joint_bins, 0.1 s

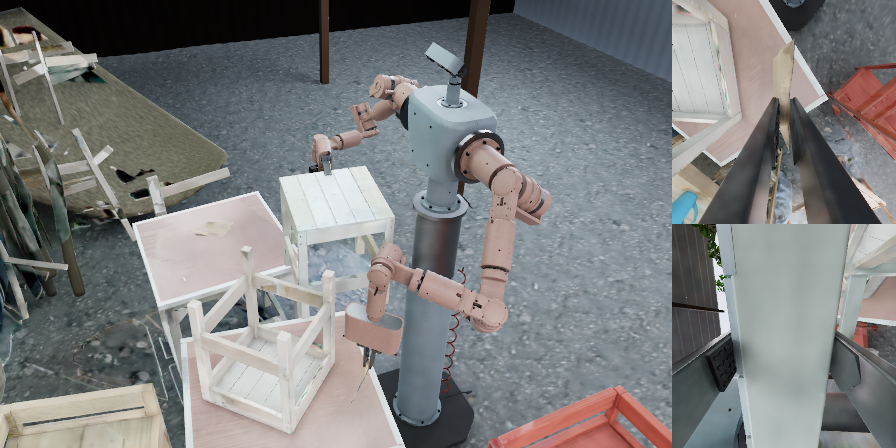R joints 106 -41 -111 -97 137 57 6, 333 -204 433, 24 97 -1, 0 -1 -100, 63. L joints -126 -50 132 -102 -56 99 92, 448 462 259, 1 -9 -100, -73 68 -7, 8. Camera 906 1477 1471, -28 -78 -56, -94 34 0

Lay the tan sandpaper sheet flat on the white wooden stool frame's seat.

128 128 128 128 128 128 128 65 120 129 126 125 118 133 136 0
